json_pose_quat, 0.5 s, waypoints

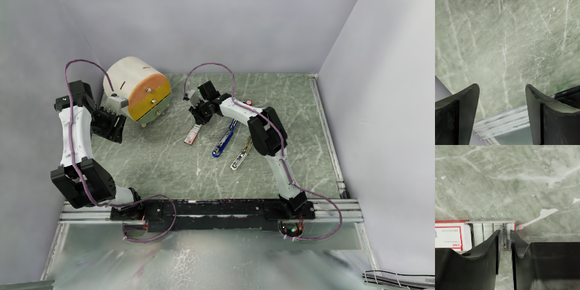R 415 74 32, 23 62 -75, 90 -43 -8, 12. L 246 377 178, 29 -15 -94, -42 -91 2, 52. Camera -185 -7 936, 46 -1 -89, -1 -100 1
{"right": {"position": [0.415, 0.074, 0.032], "rotation": [0.219, -0.799, -0.486, -0.277], "gripper": 0.012}, "left": {"position": [0.246, 0.377, 0.178], "rotation": [0.045, 0.963, -0.211, 0.160], "gripper": 0.052}}

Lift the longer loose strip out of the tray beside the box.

{"right": {"position": [0.409, 0.056, 0.055], "rotation": [0.187, -0.792, -0.489, -0.314], "gripper": 0.018}, "left": {"rotation": [0.042, 0.963, -0.212, 0.159]}}
